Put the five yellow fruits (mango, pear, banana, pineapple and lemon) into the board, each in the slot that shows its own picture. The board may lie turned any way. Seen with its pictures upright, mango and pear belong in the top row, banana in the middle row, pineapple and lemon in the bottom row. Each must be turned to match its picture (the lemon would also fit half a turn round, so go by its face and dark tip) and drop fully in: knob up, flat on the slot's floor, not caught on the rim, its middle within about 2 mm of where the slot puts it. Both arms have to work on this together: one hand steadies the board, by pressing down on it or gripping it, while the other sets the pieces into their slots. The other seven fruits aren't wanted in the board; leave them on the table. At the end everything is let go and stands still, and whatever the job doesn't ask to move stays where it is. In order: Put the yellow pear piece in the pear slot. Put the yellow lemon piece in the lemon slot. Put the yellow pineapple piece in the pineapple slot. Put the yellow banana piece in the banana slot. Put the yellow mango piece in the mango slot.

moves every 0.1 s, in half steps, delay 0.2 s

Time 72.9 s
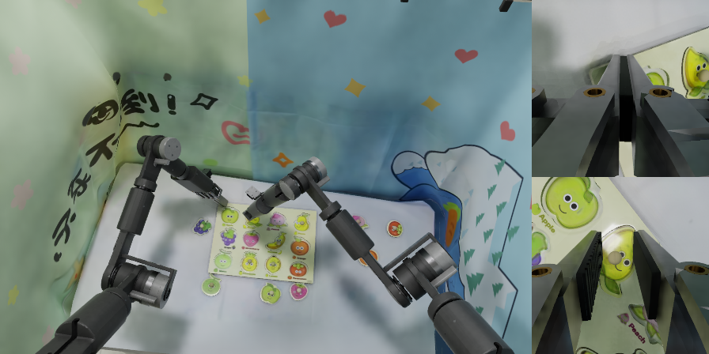C561 R494817398473592527569499573022e578753323 L473826407550587497582452469000e419768331

R500474500 L500474500
R500450500 L500450500
R498430502502500502528 L500428502500500500540
R498416502502500502528 L500416504500500500540
R498418504502500500520e506450526 L502416506502500500540e481472521
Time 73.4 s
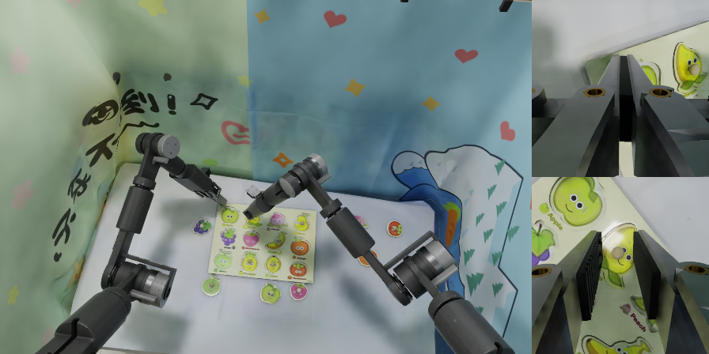C561 R494810396472593526569500572029e578750324 L472819405549587495582452470006e419766332

R498422506500500500505e506446526 L502422506502500500524e477472521
R504454508 L492458504502500502511
R500484504 L498484504502500500505
hold
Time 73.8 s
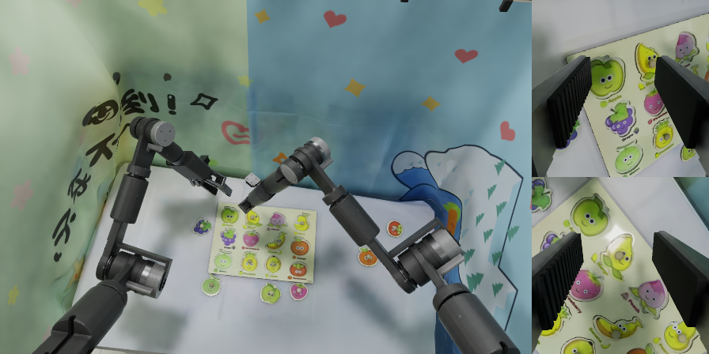C561 R494795398472592527569500572048e578743328 L473804406549587496582452469047e417762336

hold
hold
hold
hold
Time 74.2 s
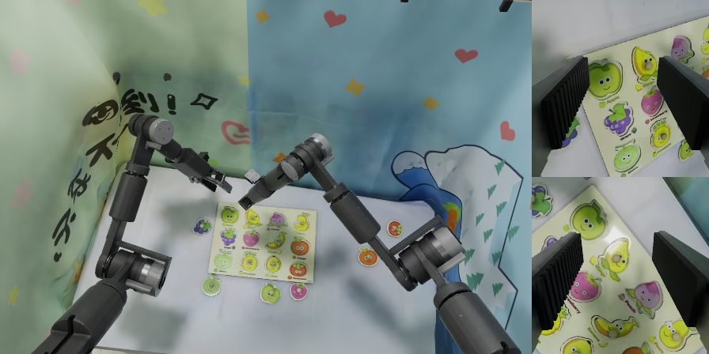C561 R494795397472592527569500572048e578742328 L473804407550587497582452469048e417761336

hold
hold
hold
hold
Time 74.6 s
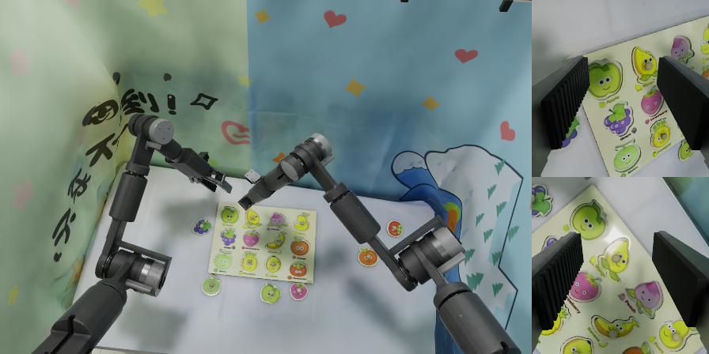C561 R494795397472592527569500572048e578742328 L473804407550587497582452469048e417761336

hold
hold
hold
hold
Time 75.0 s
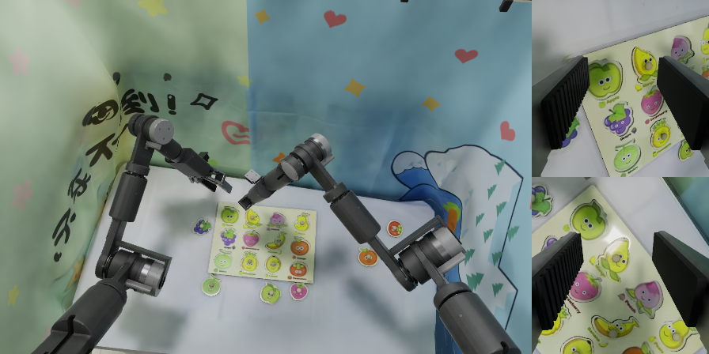C561 R494795397472592527569500572048e578742328 L473804407550587497582452469048e417761336

done
